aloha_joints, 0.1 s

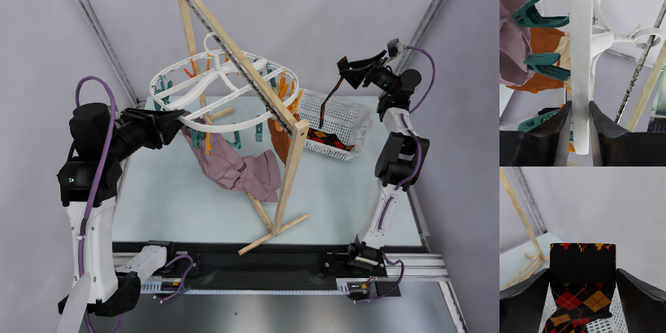R joints -16 132 110 51 -65 38, 591 -305 326, 60 77 21, 80 -57 -20, 74. L joints -2 60 96 -57 25 -92, 240 198 481, 85 -44 -30, 35 2 94, 18. Camera -185 19 967, 51 2 -86, 1 -100 -2
[-0.034, 1.039, 1.679, -0.987, 0.431, -1.599, 0.22, -0.283, 2.310, 1.914, 0.887, -1.139, 0.667, 0.86]

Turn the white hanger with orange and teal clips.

[0.234, 1.145, 1.773, -1.048, 0.766, -1.406, 0.18, -0.294, 2.291, 1.942, 0.988, -1.113, 0.673, 0.38]
